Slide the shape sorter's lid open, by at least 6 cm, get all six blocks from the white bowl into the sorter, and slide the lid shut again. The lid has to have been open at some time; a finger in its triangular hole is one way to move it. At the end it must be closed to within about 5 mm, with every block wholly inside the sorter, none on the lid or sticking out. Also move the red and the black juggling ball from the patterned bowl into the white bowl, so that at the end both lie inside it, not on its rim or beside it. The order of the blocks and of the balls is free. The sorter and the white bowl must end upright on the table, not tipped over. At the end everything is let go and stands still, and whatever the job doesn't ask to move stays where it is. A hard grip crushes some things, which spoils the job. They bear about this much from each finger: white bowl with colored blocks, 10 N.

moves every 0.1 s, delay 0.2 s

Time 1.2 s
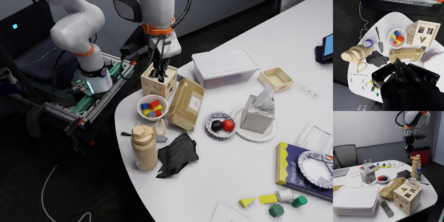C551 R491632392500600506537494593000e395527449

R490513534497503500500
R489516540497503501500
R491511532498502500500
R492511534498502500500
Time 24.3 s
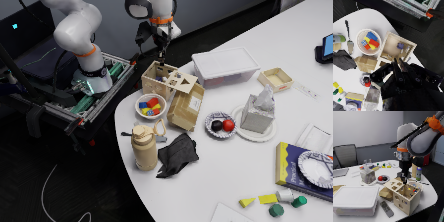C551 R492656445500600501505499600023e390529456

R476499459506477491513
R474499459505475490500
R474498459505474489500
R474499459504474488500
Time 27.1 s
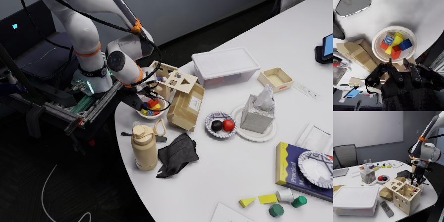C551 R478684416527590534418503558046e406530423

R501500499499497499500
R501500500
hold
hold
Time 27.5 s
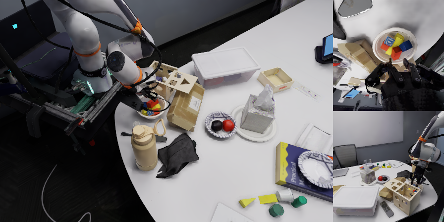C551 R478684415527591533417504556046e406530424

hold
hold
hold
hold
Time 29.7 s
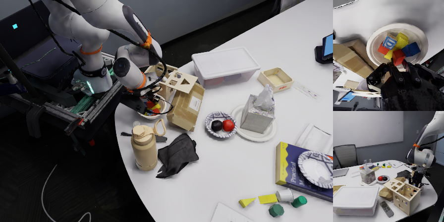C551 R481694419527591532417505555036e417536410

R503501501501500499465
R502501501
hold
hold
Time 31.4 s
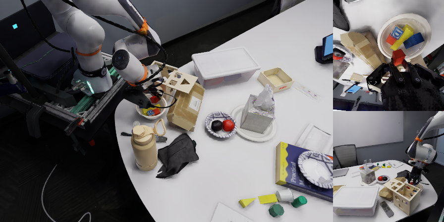C551 R486682418531590531418509557035e407531422

R479454503500526524490e445495560
R480452503499528524490e446499557
R481454506498528523490e451502552
R482458507498527521490
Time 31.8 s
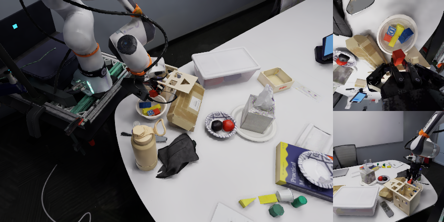C551 R486671418520594527428495570035e397528434

R486469514497526519490
R488480520496525518490
R491492529495524518490
R493500534494524518490
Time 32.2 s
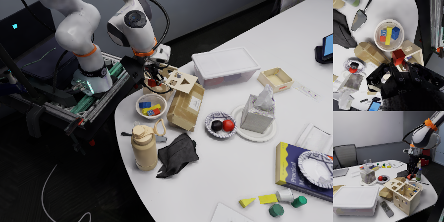C551 R486658421513597520450489586035e388529445

R495504536493524516490
R496506536492524515490
R492507525494518512490
R493508522494517510490
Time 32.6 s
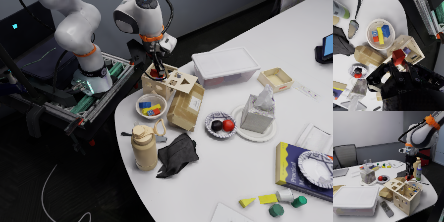C551 R489656432507599513472490596035e387529450

R493509520495516509490
R494509520495516508490
R492510515496512508490
R492510513496511507490
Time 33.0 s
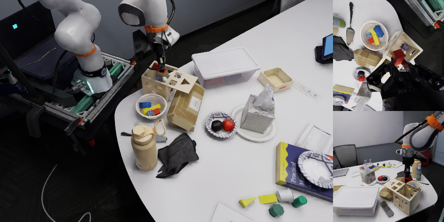C551 R491655439506600507487494599035e388529453

R492511511496510507490
R493511510496509506490
R493512509497509506490
R493512508497508506490
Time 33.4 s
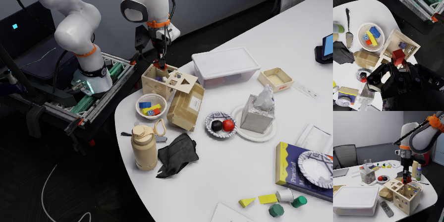C551 R492655443505600504496496600035e388529454

R493512507497508506490
R493512508497508505490
R493512506497507505490
R492512503497505505490
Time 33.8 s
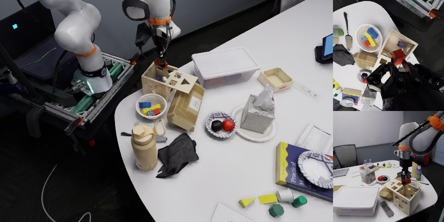C551 R493655445505600502502498600035e389529455

R491512501498504505490
R491512499498503505490
R490512498498503505490
R490512498498503505490
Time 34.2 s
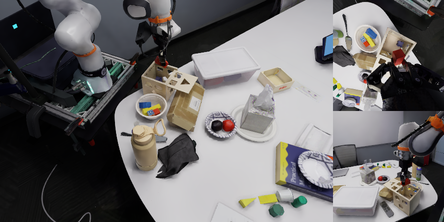C551 R493655447505600502504498600035e389529456

R491511498498502505490
R493508497499501504490
R495504497
R497501498
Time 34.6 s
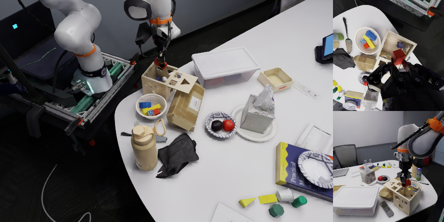C551 R492658447501600500506500600035e391528456

R498498499
R499497500
R499497501
R499497501
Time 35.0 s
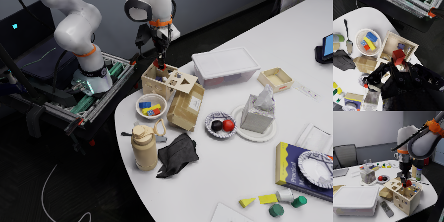C551 R491658446500600500506500600035e392528456

R499497501
R499498500
R499498500
hold
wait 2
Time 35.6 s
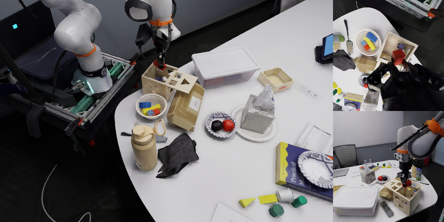C551 R491658446500600500506500600035e392528456

hold
hold
hold
hold
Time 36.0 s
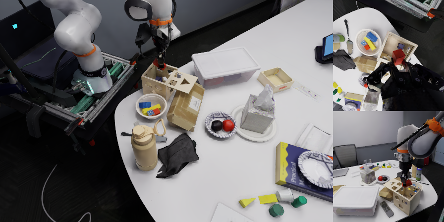C551 R491658446500600500506500600034e392528456

R498504500500496500490
R497507500500493500490
R496513501500487500490
R495518501500482499490
R495522502500478499490
R497526502501475498490
R498530502501476498490
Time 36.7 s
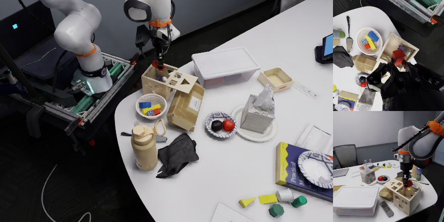C551 R489660446499600499491501600034e392528455

R500532502501478498490
R501540502501485499490
R502548502501491499490
R503542502501495499490
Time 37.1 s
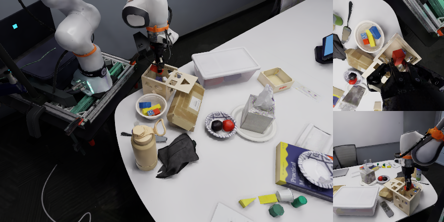C551 R487667446500600499471501596034e398527453

R504544502501497499490
R505543502
R505542501
R504541500
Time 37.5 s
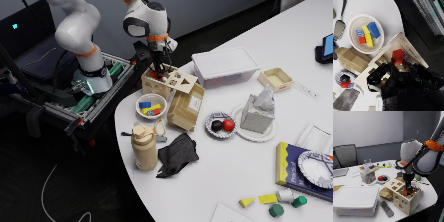C551 R487678446500600499466501594034e410527451

R504531500
R505521501
R507512502
R508506502
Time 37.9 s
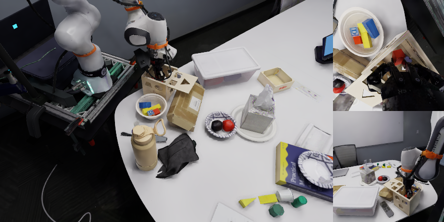C551 R486686446499600499465501594034e421528448

R508503502501501498514
R505502502501501499507
R503500501501501500507
R501498501
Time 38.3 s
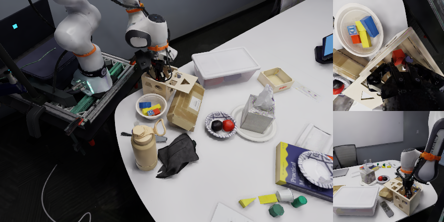C551 R488687446500600499466501594041e424528447

R500488501
R499479501
R497461501501500499500
R496444501501498499500
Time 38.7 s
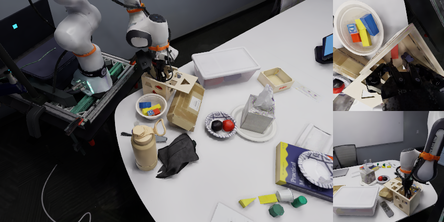C551 R489686446501600499467501594041e421528448

R494436500501496497500
R492434498502495496500
R488448486503495495500
R485463475504495495500
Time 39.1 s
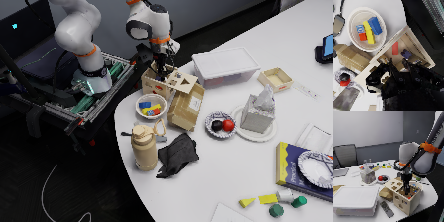C551 R491673444502600498466502594041e408527451

R482480466504495496500
R481491461504495497500
R482496459504495498500
R484499457503495498500
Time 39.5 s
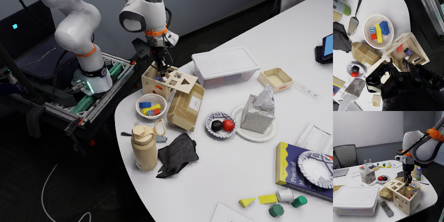C551 R490664436508600499463503593041e394528452

R486500456503494497500
R489501462502494497500
R491510467502494496500
R494519470501494495500
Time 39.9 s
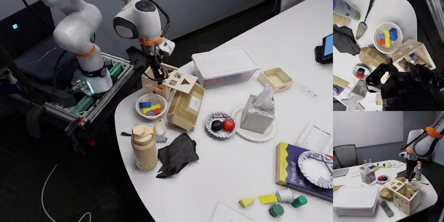C551 R487663421510599502460502592041e393528450

R495534480501494495500
R496543489502494496500
R497546498502495497500
R499542503502496498500
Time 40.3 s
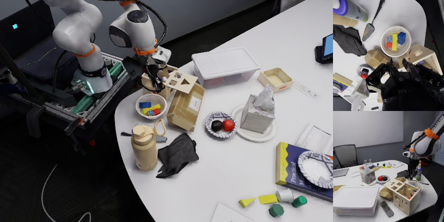C551 R486667413515599503457504590041e397527446

R500536503501496499500
R500529502500497500500
R502522500
R503517499
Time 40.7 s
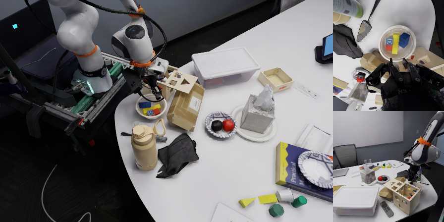C551 R485680413517598505454503589041e411527439

R503512498
R502511497
R501511497
R501511498
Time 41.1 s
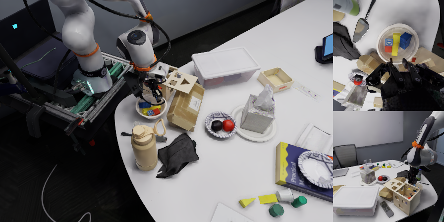C551 R486684413516598505454503589041e420528439

R501511498
R501509497
R500506497
R500504497
